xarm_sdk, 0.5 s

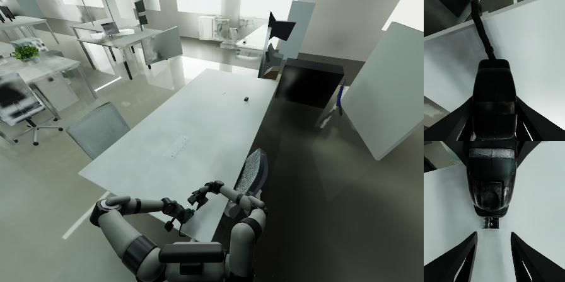R 354 55 50, -45 43 -79, 68 73 1, 42. L 288 113 72, 20 -20 -96, 69 73 -1, 42. Camera -95 -53 1141, 70 -1 -72, -1 -100 0
right.set_servo_cartesian([354.0, 54.9, 50.2, 179.4, -38.2, 137.2])
right.set_gripper_position(401)
left.set_servo_cartesian([287.6, 113.3, 72.1, -179.6, 16.1, 136.8])
left.set_gripper_position(396)

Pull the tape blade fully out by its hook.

right.set_servo_cartesian([348.4, 58.8, 37.5, 179.3, -38.2, 136.6])
right.set_gripper_position(407)
left.set_gripper_position(0)
